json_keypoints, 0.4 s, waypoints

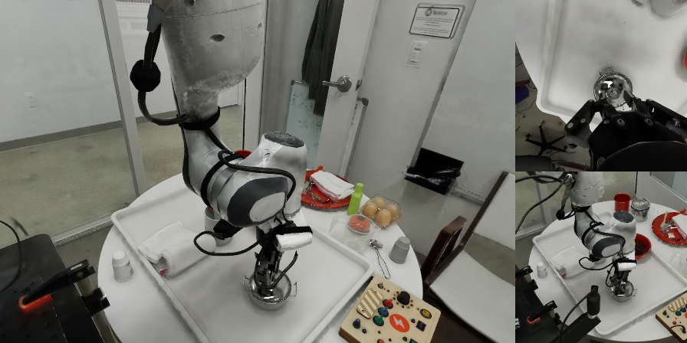R 514 -105 69, 1 0 -100, 94 34 0, 42. Camera 166 -363 588, 64 58 -50, 69 -72 5
{"arm": {"points": [513.4, -104.9, 189.4, 484.8, -115.6, 69.3, 543.1, -94.8, 69.5]}}

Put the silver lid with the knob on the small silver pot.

{"arm": {"points": [512.1, -105.8, 214.3, 482.8, -115.9, 94.3, 541.5, -95.0, 94.3]}}
